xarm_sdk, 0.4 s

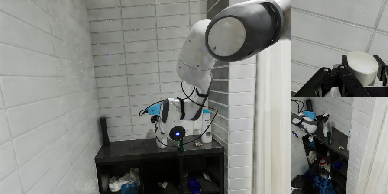R 833 -26 506, 94 -33 1, -33 -92 23, 44. Camera 79 439 738, 89 -44 -13, -45 -89 -7
arm.set_servo_cartesian([832.8, -25.6, 506.1, 88.3, -76.5, 72.2])
arm.set_gripper_position(426)

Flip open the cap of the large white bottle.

arm.set_servo_cartesian([836.6, -21.1, 506.4, 91.1, -63.2, 68.7])
arm.set_gripper_position(39)
